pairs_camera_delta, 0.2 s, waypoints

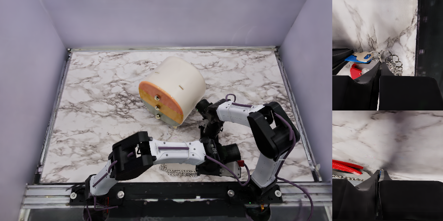R 154 184 990, -20 70 68, 97 22 6, 3. L 142 232 944, 20 42 89, -14 91 -40, 3. Camera 965, 0 -49 -87

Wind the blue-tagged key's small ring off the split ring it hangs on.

R: position x=-4 y=-2 z=+1 rotation rx=+0.3 ry=+0.2 rz=-0.7 grip=-3 | L: position x=+1 y=-2 z=-2 rotation rx=+0.4 ry=+1.4 rz=-0.3 grip=-3
